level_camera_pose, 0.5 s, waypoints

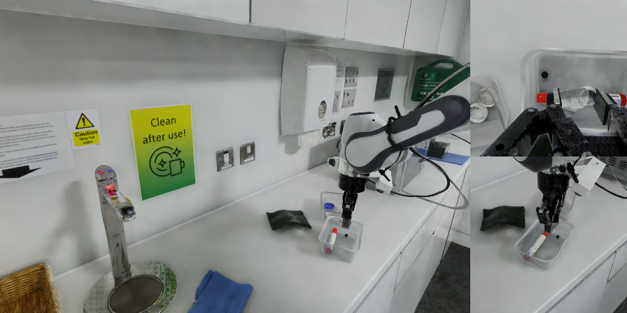R 348 444 719, 0 100 1, -46 1 -89, 41. Camera 523, 0 30 95, 100 1 0
R587611430500600501454501411041

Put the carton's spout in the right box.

R599607472500600501470500404000
